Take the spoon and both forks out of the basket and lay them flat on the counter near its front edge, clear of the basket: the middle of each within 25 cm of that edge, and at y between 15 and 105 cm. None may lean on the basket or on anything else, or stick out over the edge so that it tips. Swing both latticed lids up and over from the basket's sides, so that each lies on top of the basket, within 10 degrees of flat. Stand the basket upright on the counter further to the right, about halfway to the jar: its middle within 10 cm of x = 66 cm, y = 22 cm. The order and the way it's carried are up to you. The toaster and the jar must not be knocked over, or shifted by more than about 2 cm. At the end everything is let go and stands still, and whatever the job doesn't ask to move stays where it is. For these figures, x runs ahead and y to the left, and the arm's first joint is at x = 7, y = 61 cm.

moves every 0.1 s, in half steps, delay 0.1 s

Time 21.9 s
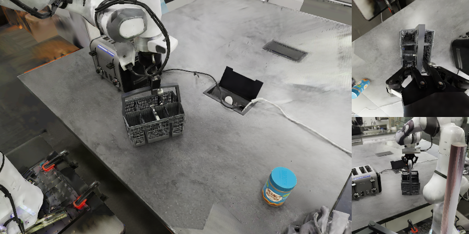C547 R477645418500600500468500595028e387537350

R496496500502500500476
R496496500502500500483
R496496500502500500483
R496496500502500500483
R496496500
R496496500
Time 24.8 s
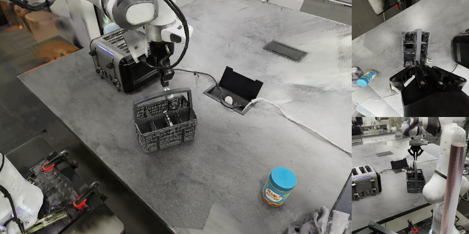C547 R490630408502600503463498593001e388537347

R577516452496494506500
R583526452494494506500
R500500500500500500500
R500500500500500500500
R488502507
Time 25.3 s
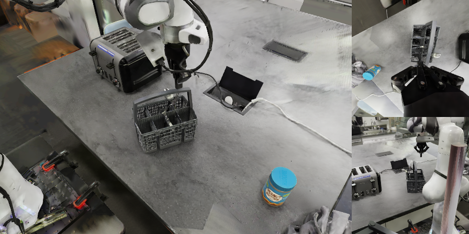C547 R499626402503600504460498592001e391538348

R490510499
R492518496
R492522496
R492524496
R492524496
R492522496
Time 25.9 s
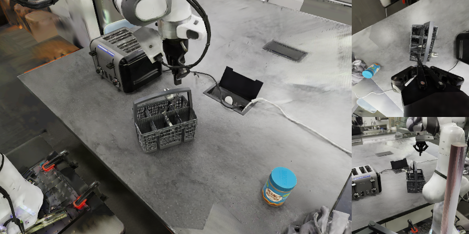C547 R499625402504600504459498591001e389537347

R496518498
R500510498
R504506500
R506502500
R506500500
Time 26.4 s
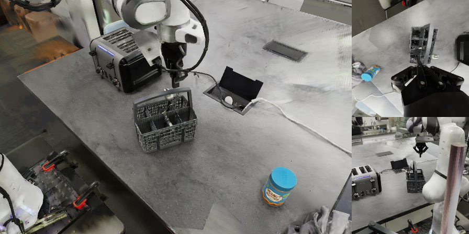C547 R497628402502600503460498592001e390537347

R506500500
R506498500
R506498500
R487512515498502500540
R473522527496504502540
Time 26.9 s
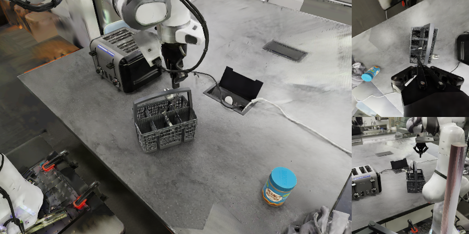C547 R497628402502600503461498592003e390537348

R462530532496504504540
R467526522496504502533
R469524516496504502524
R471520513496502500516
R473520513496502500507
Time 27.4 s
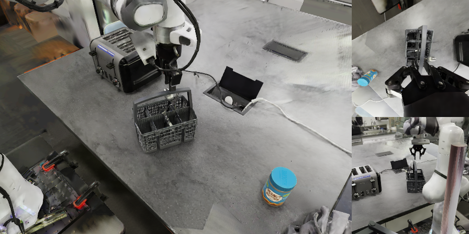C547 R492632407499600502464498593041e390538349

R475518511
R478516509
R482514507498500498500
R482514507498500498500
R482514507498502498500
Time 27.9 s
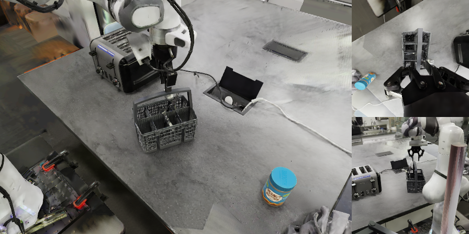C547 R488635410498600501465498594045e390538350

R484512507
R488510503
R490506501
R494504498
R494504498
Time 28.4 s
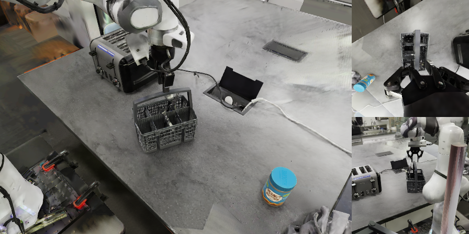C547 R487636411497600500466499594045e390538350

R494502498
R494502498
R494502498
R494500496
R496496494
R496494494
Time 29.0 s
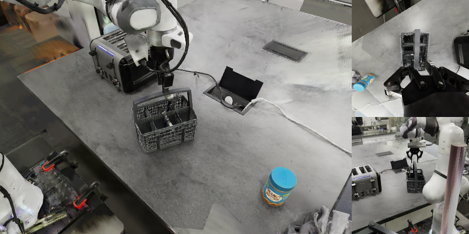C547 R486637411498600500466500594045e389538350

R496494496
R498496498
hold
hold
hold
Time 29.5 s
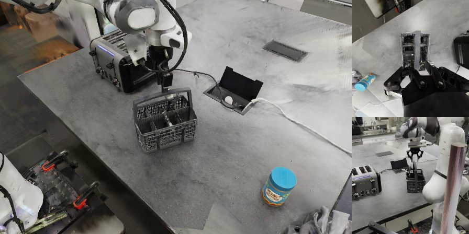C547 R486636410499600500466500594045e389537349

hold
R504516502498498500500
R508526502
R510534502500496500500
R512536503
R514534503
R512530503
R512528505
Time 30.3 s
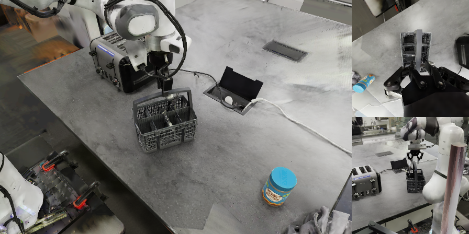C547 R486641410499600500466500594045e389538350

R510528504
R510526504
R508522504
R508516504
R508510504
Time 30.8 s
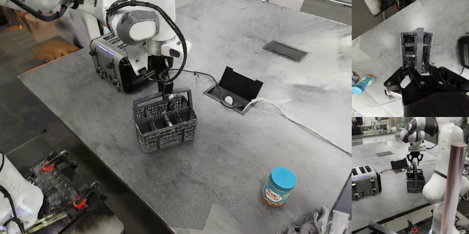C547 R486644410500600500466500594045e390538351

R508508504
R508508504500494500460
R508508504500496500460
R508506504500498500460
R506502502500498502467
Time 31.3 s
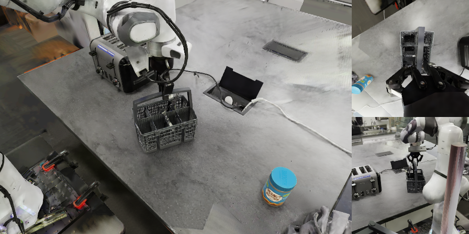C547 R487645410500600499464501593024e391538351

R506498502502500502477
R504496502502500502483
R502496502502500502483
R500496502502500502483
hold
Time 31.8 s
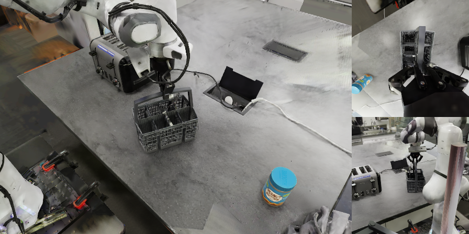C547 R488645411500600500463500593017e391538352

hold
hold
hold
hold
hold
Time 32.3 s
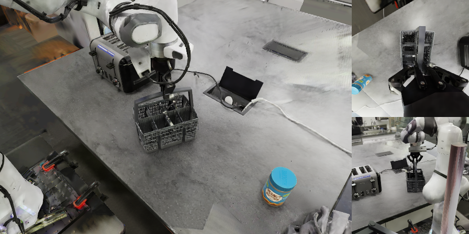C547 R488645411499600500464499593017e392538352

hold
hold
hold
hold
R514466491
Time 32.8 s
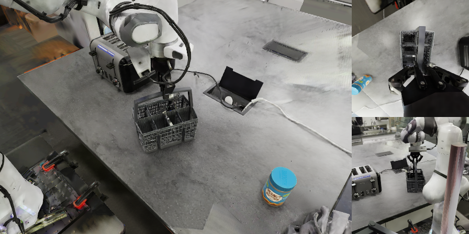C547 R487645411499600500463499593017e392538351

R531432480500498498490
R554424465500496498490
R570426455500494496490
R568442453500494496490
R573462452500494498490
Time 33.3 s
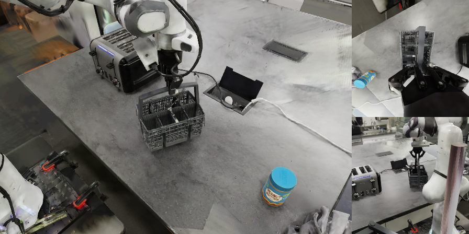C547 R495634405499600500461499592017e393539351

R577478452500492498490
R576490458498494500490
R582498456498494500490
R586502456498494498490
R584504460498494498490
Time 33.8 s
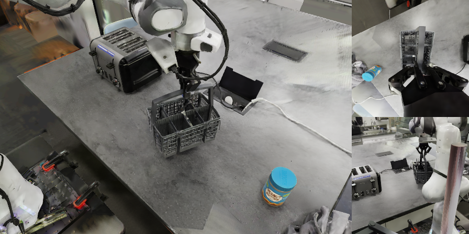C547 R506632396498600500458499591017e397540351

R586510456498494498490
R586516456498494498490
R580520458500494498490
R570528467
R555532475498496498490
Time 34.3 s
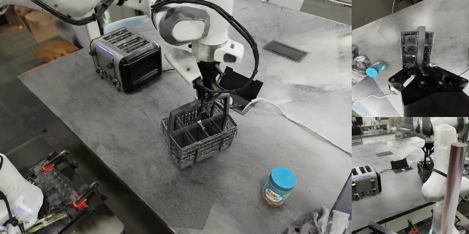C547 R519635387498600501454499589017e406545354

R545532484
R539528490
R534522492
R534516492500498494490
R532512492500498492490
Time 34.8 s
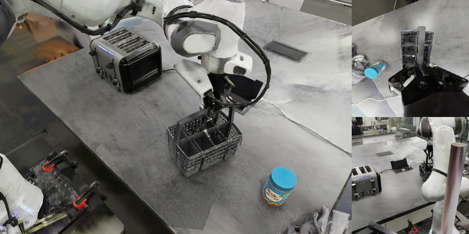C547 R524642384496600500452498588017e412548356

R530506492500500492490
R526508495500500492490
R522510497500500494490
R520514497500500494490
R520510497498502494490
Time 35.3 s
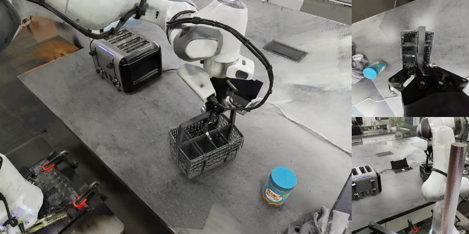C547 R525644384496600500452498588017e413549356

R520506497498502492490
R520502497500502492490
R518502497500502492528
R518502497500502492528
R516500497498502494527
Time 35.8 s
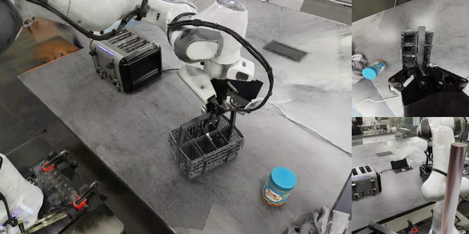C547 R525644384497600500452498588022e413550356

R510504495498502496519
R504506496498500498510
R502508498
R498510500
R498510500
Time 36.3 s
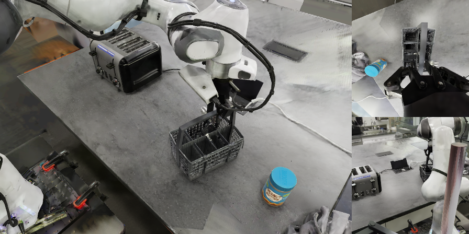C547 R528644384499600501452499588045e414550356

R496506500
R496504498
hold
hold
hold
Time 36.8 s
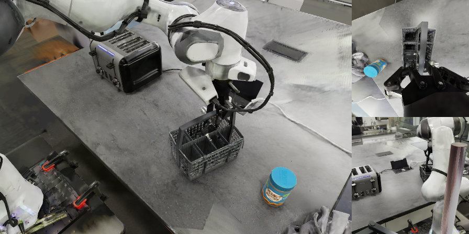C547 R527645383499600500452500588045e414550357

hold
hold
hold
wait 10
R502474496502510504500
R502446492505518510500
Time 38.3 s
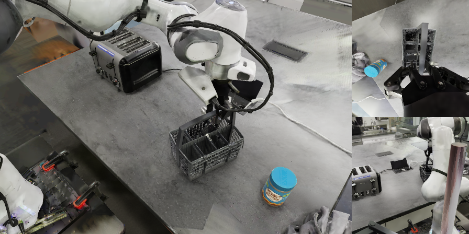C547 R527645383499600500452500588045e413550356

R504440490509530518500
R506442490513538525500
R510454491517544529500
R516470491516546531500
R525482489514546531500
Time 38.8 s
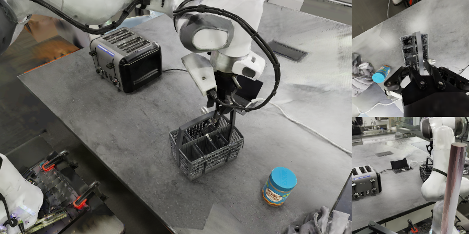C547 R525634380490599506469491595045e415550355

R529490489514546533500
R531496490514546533500
R533500488514546533500
R533506486514546531500
R531510484516546531500
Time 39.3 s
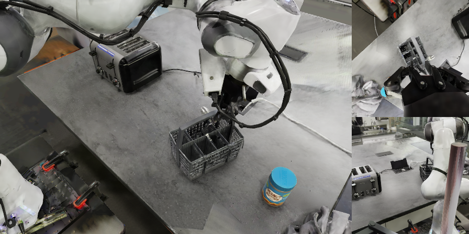C547 R526631374476595519500480598045e423556352

R527516483516546531500
R525520485516544531500
R523524489516544531500
R520526493516544533500
R518530497516544533500
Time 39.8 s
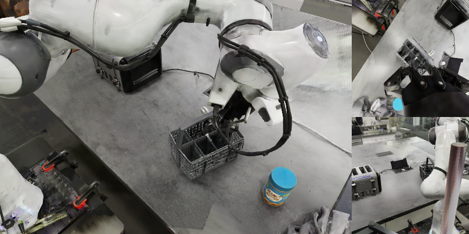C547 R528634369468587537535475590045e432564346

R516532499516544533500
R514534503516544531500
R510532506516544531500
R505532512518546533500
R501532514520546533500
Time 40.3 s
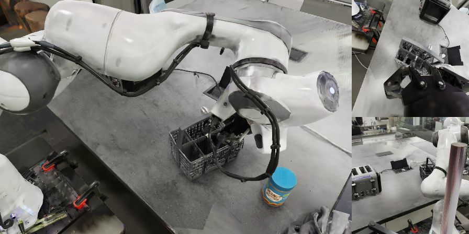C547 R530640367466579551560476577045e436568343

R499532518520546533500
R501532518520548531500
R503530522517538525500
R503526524513528519500
R501518526509520512500
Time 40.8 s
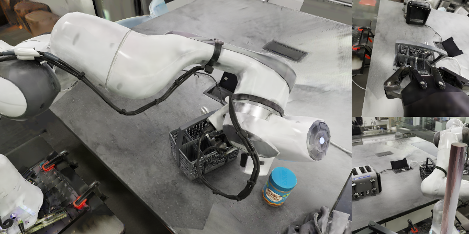C547 R528647368468569565580483557045e436569340

R503512528510516508500
R503508526508514506500
R503506526508514506500
R501504526508514506500
R501500522508512506500
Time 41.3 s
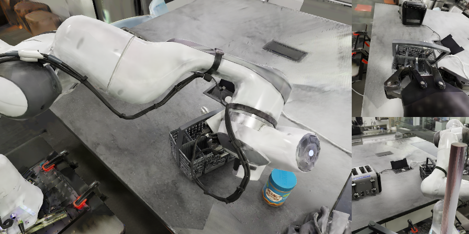C547 R527651371470566569585485551045e436569341

R503496518508510504500
R505492516506508504500
R505490514506508502500
R507490514506508502500
R507490514506506502500
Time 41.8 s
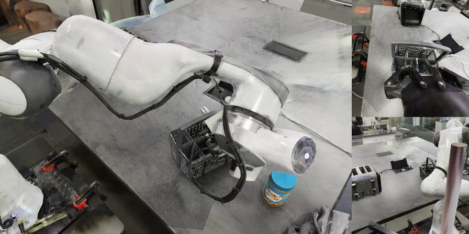C547 R527652371470565570586486549045e436569341

R505494510504504502500
R504496506
hold
hold
hold
